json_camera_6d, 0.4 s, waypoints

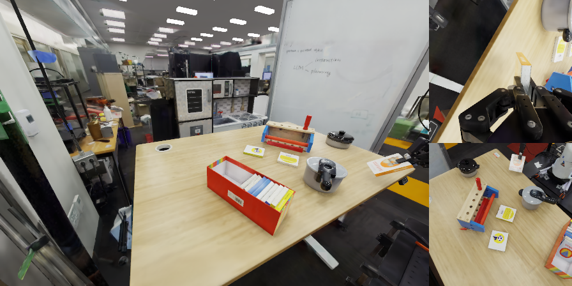R 708 73 552, -61 51 60, -65 -76 -1, 13. Camera 406, 2 -89 -45
{"arm": {"position": [0.708, 0.073, 0.552], "rotation": [-0.449, 0.399, -0.800, -0.650, -0.759, -0.014], "gripper": 0.013}}

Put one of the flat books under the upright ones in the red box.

{"arm": {"position": [0.687, 0.023, 0.529], "rotation": [-0.257, 0.542, -0.800, -0.740, -0.643, -0.198], "gripper": 0.000}}
